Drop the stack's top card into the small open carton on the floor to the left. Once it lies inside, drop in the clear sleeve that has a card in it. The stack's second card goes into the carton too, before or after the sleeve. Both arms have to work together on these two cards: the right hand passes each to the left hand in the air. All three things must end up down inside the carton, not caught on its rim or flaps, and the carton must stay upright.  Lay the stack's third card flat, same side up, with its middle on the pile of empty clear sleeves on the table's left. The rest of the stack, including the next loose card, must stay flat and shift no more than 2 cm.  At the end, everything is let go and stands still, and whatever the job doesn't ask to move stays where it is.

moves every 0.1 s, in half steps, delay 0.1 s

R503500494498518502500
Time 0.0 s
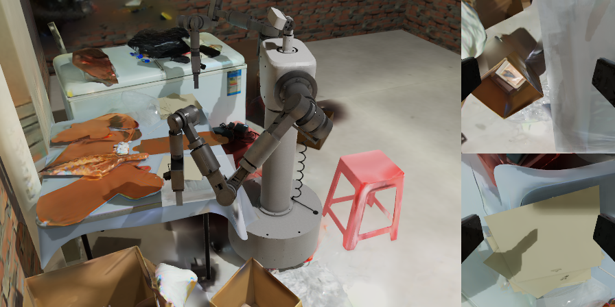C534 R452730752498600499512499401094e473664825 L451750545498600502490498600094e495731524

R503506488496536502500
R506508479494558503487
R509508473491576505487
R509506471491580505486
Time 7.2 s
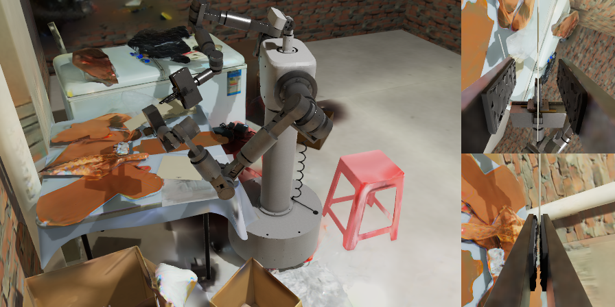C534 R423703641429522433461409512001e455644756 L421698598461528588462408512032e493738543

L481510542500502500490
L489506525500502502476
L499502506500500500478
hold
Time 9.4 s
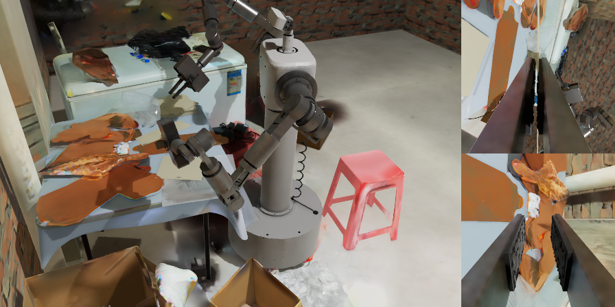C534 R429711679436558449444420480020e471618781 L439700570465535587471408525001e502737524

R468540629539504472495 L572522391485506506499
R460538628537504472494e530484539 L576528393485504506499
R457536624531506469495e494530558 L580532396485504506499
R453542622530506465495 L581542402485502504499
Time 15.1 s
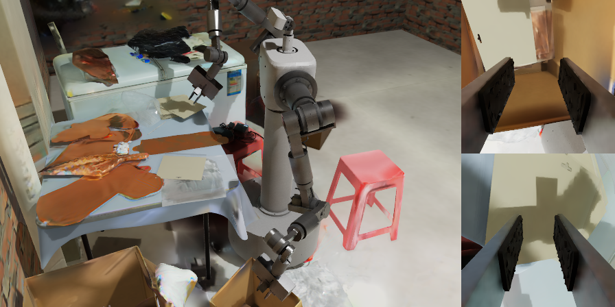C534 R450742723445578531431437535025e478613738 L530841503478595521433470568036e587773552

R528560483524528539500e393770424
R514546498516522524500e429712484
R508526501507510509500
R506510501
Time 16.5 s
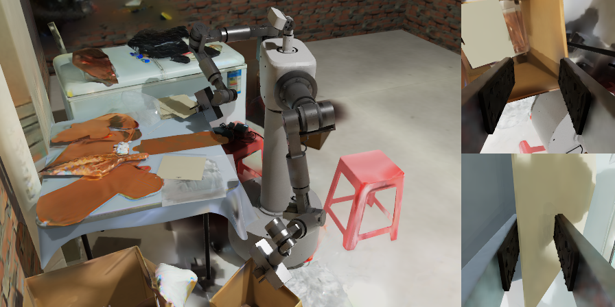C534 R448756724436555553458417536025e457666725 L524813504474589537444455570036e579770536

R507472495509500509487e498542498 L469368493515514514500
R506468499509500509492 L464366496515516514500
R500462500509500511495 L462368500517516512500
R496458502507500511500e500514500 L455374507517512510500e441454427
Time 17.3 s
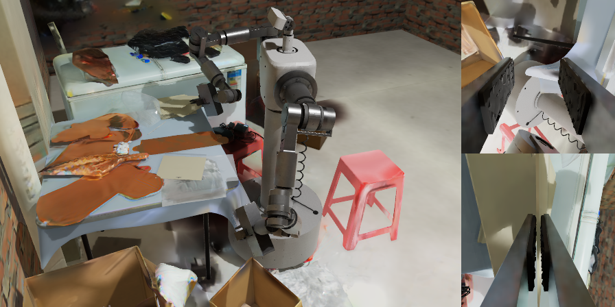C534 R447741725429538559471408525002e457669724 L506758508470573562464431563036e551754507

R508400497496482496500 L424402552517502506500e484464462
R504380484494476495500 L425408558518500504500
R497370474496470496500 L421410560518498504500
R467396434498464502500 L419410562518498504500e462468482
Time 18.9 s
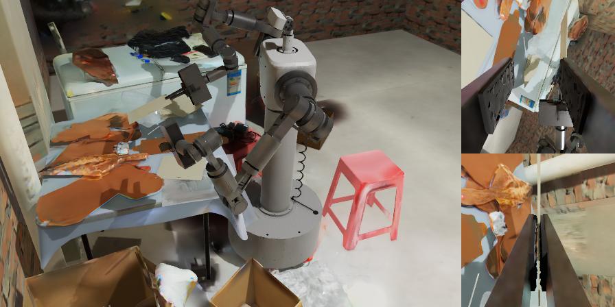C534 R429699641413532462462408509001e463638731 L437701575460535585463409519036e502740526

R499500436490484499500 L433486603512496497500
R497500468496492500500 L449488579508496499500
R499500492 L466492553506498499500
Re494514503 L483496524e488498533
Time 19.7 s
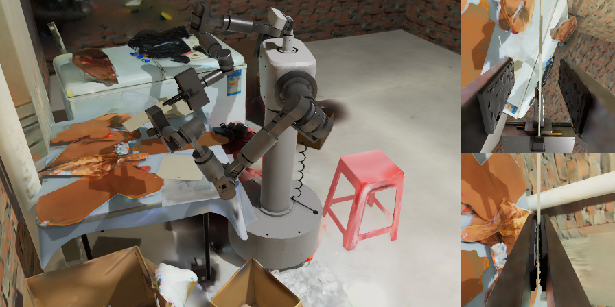C534 R429698629418530451461408510001e459646732 L423698595458528586461409510036e495740544

L488504521500500500493
L477510542500500500493
L477512546500500500488
L477512542500500500490
Re494514503 L488506523500502500477
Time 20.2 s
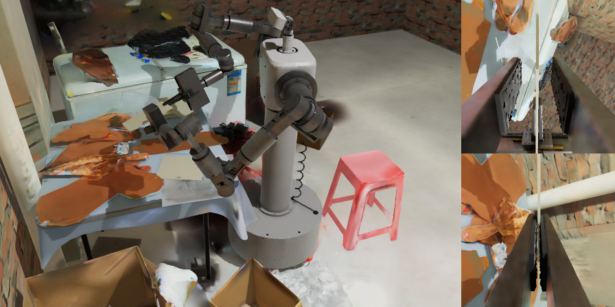C534 R429698629418530451461408510001e459646732 L419700603457528586461409510022e494741550

Re494514503 L497500506500502500479
hold
hold
hold
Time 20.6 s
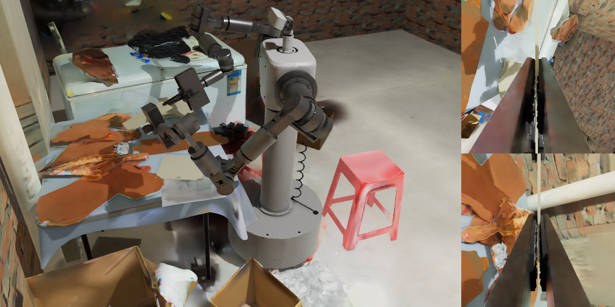C534 R429698629418529451461409510001e459648732 L418700605458528586461409511001e493741552

hold
R500500500500500500526
R500500500500500500526
R500500500500500500512
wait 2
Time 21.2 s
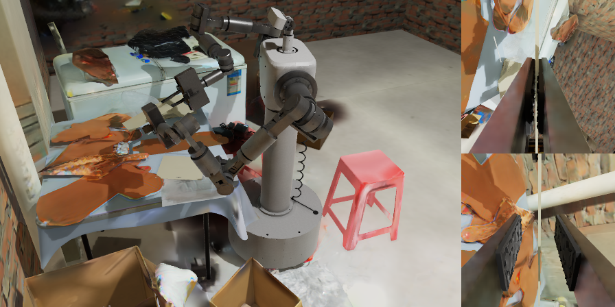C534 R429698629418530451461408510027e459648732 L418700605458528586461409511001e493741551

hold
R525492515 L513492473
R549482529 L526484446
R541492569507508491500 L545490416496502502499
R523506605512514479500 L561496396491504505499e516492429
R491524622517522472500e484490573 L569508385487506507499e524492422
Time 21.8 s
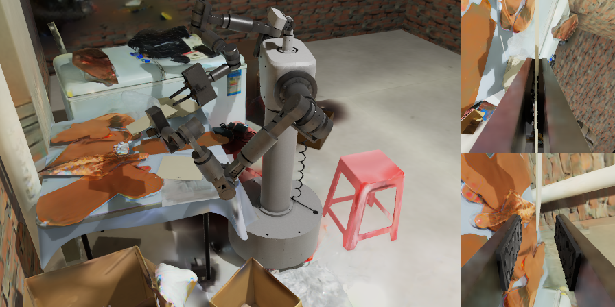C534 R436698640418536455456410508027e459644736 L425698592459529587462408513001e495740542

R464536629522526468500e481500582 L575516383485510508499
R456542632522528466500 L577518382485510508499
R458540632520528466500 L575520381485508508499
R466544631520530466500 L577520384485508508499
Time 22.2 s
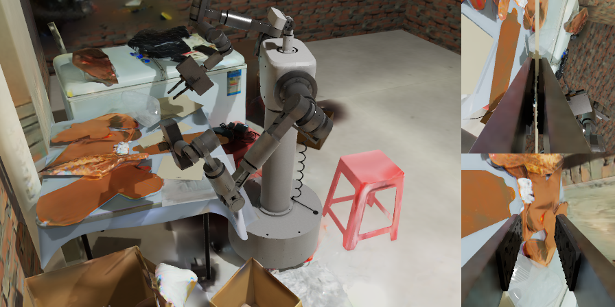C534 R430705667423560478438422505027e456643752 L441701567463536586470408525001e502738524

R472548632520532468500 L579522384483508508499
R493560626517534474500 L582532388483508506499
R513570622514536477500 L584540392483506504499
R543576603511538489500 L585550402484502502499e563506452
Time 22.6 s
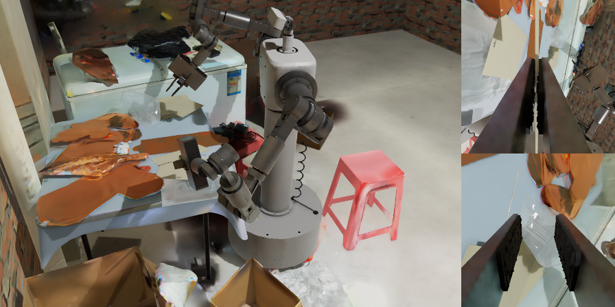C534 R426716694436577504424436513027e454646763 L459707543466544583477410538001e514736507

R570582582508538499500 L588556407486500501499e573512458
R583588567509536507500 L590566413486498499499
R591592556509536511500 L591576421484496496499
R572596538514542522500 L590584433485494494499
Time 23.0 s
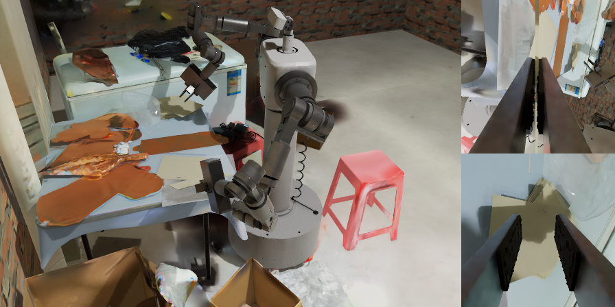C534 R441734713440575528432434532027e452657755 L478720523466553577477415548001e531739499

R553602530521550530500 L593590440485492492499e621536483
R531578511522536524500 L593596444487490493499e634536490
R512550501518524518500 L592602447487490491499
R504524498507512511500 L587602453487488491499
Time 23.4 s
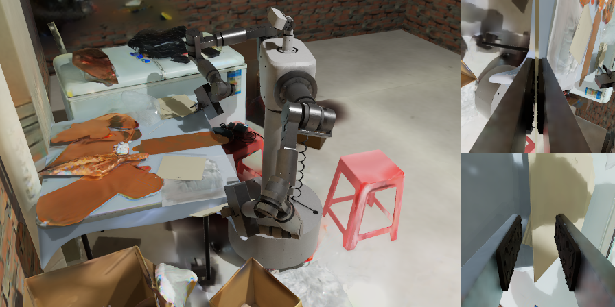C534 R450752718441558555457419539027e454678733 L497739510464563569471422556001e553746497

R502508498 L585606457487488491499e610534528
L580612462489488491499e619532533
L580618466489486489499
L573620476489486489499
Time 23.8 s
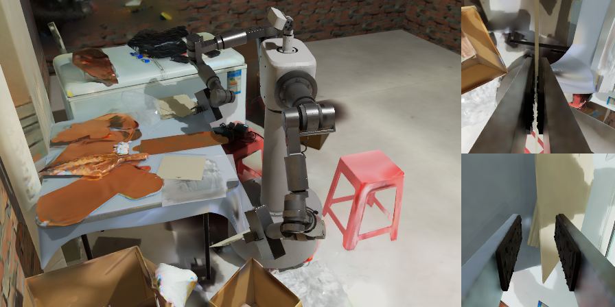C534 R450754719441555559461417539027e455683730 L515762501462571559462430561001e574754504

L569622479489484491499
L564626485491484491499e573532572
L560632488491484491499e566528575
L555626492491484491499
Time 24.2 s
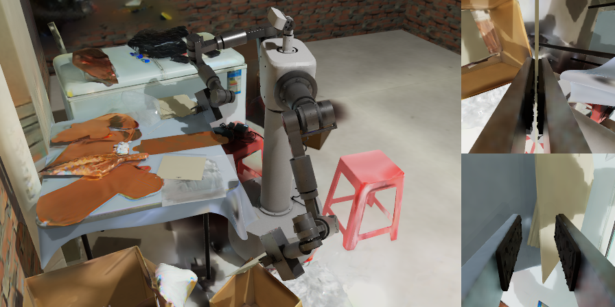C534 R450754719441555559461417539027e455683730 L528788496461578548452438561001e588761518

L553620494491484491499
L541592496495488493499
L530564497496492496499
L514532498
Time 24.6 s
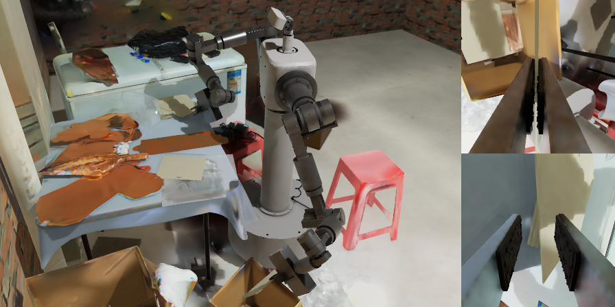C534 R450754719441555559461417539027e455683730 L538810496461582541443443559001e596765531

L504508500
hold
hold
L495522508497500494499
L488542515491500489499
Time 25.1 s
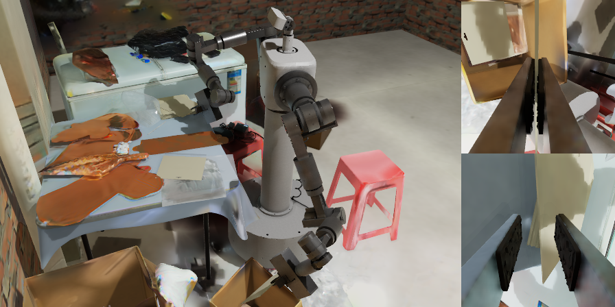C534 R450754719441555559461417539027e455683730 L539814495461584539441445560001e597766534

L480564522487500487499
L473578527484500484499
L473582529484500484499
L475578527484500484499
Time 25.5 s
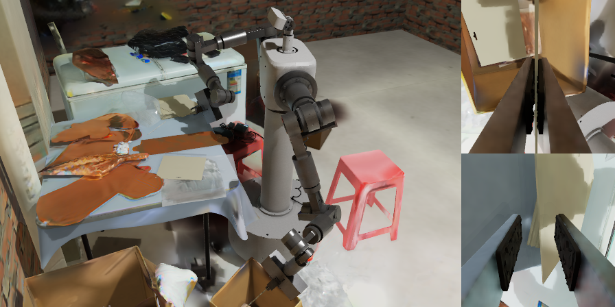C534 R450754719441555559461417539027e455683730 L535826499470590531437457564001e595769541

L480560522487500487499
L487542513491500491499
L493522507496500496535e482508520
L498504500498500500535e487504509
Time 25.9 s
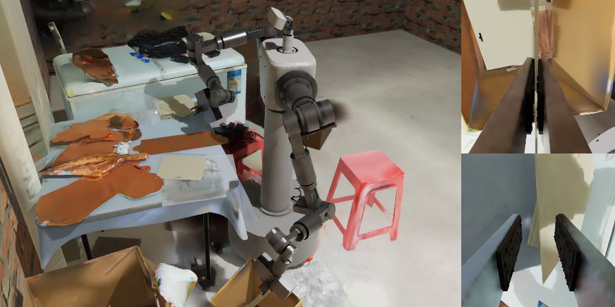C534 R450754719441555559461417539027e455683730 L531839503479595522433470568009e591772549

L498500500500500500519
hold
hold
hold
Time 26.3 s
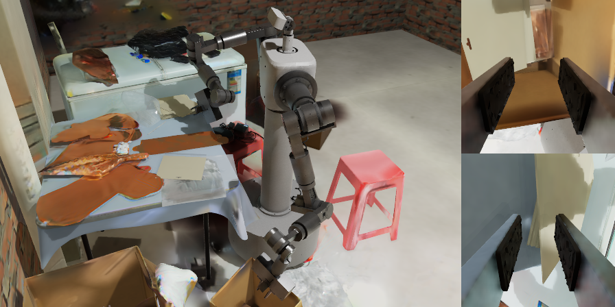C534 R450754719441555559461417539027e455683730 L530840503479595522433470568036e589772550

L501454492507504507500
L502410482515508514500
L497384475516510516500
L490370477518512518500
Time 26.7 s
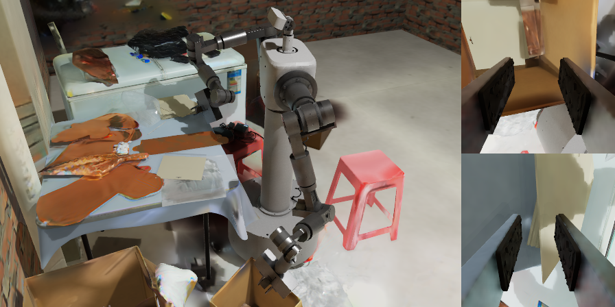C534 R450754719441555559461417539027e455683730 L531828502474592530438460567036e589770543

L475368485516514516492
L464370494515514512492
L453374503513516509488
L445374506511516509490
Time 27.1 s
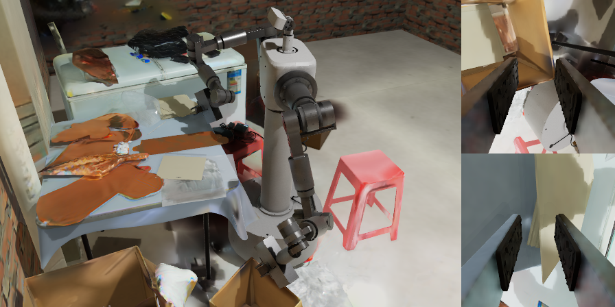C534 R450754719441555559461417539027e455683730 L525800500469584544449446567026e583766525

L440376514511516509488
L438380519511518509490
L431384529507518509493
L428392537503516506495e454454437
